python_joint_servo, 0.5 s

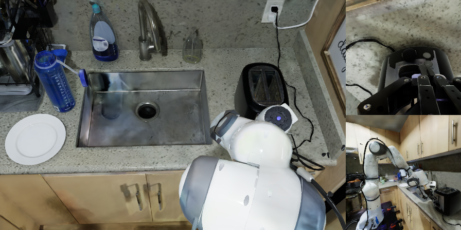R joints 1 5 -24 -144 24 174 -31, 511 -241 102, 40 -14 -91, 29 96 -2, 0. Camera -66 94 1096, 56 -3 -83, -5 -100 0
arm.servo_j([0.024, 0.079, -0.417, -2.519, 0.414, 3.031, -0.540])
arm.gripper.move(0.000)

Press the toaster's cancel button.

arm.servo_j([0.209, 0.105, -0.578, -2.602, 0.184, 3.194, -0.108])
